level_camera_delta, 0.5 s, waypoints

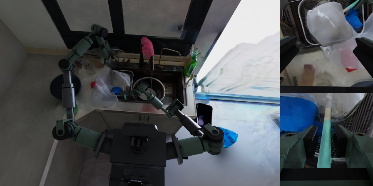R -130 1218 674, -38 81 45, 93 30 23, 23. L -229 989 828, 17 99 -3, -29 2 -96, 75. Camera 1439, 1 88 48, 100 -1 0

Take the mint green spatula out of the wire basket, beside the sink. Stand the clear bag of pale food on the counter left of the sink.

R500501499500501500501 L495520495500490500501
